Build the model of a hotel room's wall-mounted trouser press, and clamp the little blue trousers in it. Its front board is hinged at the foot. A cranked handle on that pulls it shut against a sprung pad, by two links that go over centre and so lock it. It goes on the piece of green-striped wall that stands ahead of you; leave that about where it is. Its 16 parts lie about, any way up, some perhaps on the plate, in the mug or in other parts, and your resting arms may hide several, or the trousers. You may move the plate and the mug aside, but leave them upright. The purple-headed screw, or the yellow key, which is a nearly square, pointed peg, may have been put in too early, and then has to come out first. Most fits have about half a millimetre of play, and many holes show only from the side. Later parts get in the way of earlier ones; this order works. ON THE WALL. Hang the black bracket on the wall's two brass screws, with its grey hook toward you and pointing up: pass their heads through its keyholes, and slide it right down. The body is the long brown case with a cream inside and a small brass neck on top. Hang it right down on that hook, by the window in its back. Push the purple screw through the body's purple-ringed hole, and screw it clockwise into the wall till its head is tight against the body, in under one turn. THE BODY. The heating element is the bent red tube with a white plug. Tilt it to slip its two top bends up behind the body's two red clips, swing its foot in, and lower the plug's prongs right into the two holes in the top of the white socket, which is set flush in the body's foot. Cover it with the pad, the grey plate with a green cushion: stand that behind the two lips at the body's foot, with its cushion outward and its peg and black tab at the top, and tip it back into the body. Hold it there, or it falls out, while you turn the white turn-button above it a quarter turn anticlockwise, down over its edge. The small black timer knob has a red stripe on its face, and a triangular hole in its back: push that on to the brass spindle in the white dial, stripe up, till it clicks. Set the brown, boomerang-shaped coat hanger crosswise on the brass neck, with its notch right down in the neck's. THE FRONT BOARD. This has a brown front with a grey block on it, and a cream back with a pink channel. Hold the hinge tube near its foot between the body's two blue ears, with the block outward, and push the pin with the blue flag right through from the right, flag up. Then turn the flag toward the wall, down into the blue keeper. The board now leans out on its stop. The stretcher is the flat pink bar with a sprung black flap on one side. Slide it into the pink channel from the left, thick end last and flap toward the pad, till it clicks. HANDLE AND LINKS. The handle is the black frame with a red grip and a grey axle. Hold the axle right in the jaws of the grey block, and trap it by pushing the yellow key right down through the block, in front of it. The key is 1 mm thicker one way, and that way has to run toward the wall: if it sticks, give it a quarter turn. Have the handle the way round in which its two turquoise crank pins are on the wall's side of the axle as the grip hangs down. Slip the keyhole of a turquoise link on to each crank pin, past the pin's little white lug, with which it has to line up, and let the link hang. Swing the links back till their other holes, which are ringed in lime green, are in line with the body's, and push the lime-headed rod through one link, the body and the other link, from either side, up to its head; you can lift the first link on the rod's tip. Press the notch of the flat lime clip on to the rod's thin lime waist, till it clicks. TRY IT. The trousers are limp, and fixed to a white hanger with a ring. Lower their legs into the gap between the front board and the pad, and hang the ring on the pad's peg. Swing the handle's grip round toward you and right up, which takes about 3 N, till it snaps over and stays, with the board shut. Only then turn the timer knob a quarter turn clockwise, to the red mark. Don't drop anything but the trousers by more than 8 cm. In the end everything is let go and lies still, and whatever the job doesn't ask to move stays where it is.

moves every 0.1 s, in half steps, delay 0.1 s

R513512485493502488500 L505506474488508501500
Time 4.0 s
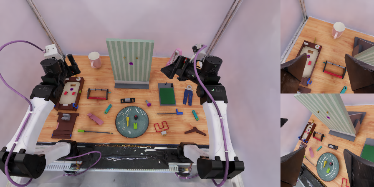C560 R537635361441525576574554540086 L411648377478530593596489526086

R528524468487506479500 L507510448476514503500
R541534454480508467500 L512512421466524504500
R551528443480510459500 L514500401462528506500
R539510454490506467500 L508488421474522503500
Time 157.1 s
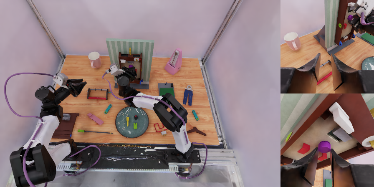C560 R492673396504499600576436497025 L429665365561497579579501439024

R502496504502494642490
R502496504504494644490
R502494504504494642490
R504494502504494642490
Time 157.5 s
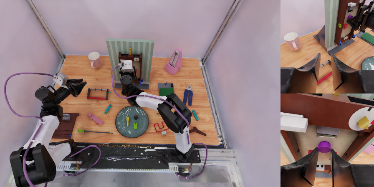C560 R491674397504499600600493496025 L429665365561497579579501439024

R504494502504494642490
R506494502502496642490
R506494500502496640490
R506496500502496640490
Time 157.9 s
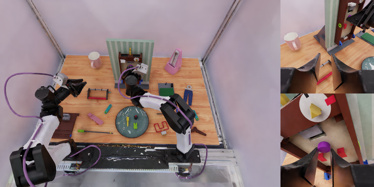C560 R491675397504498600584555498025 L429665365561497579579501439024

R508496500502496638490
R508496498502496638490
R508498498502496638490
R508498500502496640490
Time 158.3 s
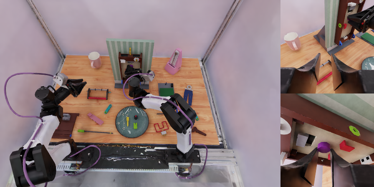C560 R490675397504499600537593500025 L429665365561497579579501439024

R500500500500500500490
R500500500500500500490
R502500500499502482490
hold
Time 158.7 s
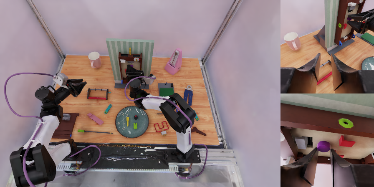C560 R489675397502498600515599501026 L429665365561497579579501439024

hold
R504500502498502496531
R504500502498502496531
R502500502498502496529
hold
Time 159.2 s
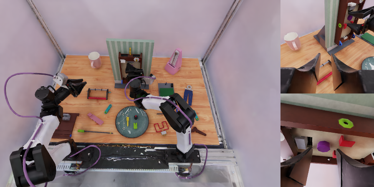C560 R489675397502499600515599501054 L429665365561497579579501439024

hold
R502494500
R502492502
R502490500
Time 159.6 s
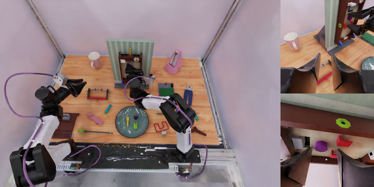C560 R489676397502500600517598499055 L429665365561497579579501439024

R502490500
R502492500
R502492500
R500492500
